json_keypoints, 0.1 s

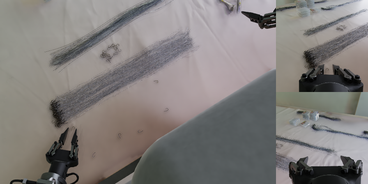R 299 -454 226, 76 29 -58, 37 -93 1, 89. L 276 157 33, 62 -52 -58, -64 -77 1, 25. Camera 116 17 1091, 15 -9 -98, -52 -85 0
{"right": {"points": [207.7, -489.2, 295.7, 278.9, -403.4, 225.4, 319.0, -505.2, 226.7]}, "left": {"points": [201.9, 219.5, 103.0, 261.8, 139.2, 33.2, 290.9, 173.9, 32.9]}}

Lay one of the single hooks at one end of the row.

{"left": {"points": [217.0, 216.2, 114.6, 264.8, 139.8, 32.1, 296.3, 173.2, 32.2]}}
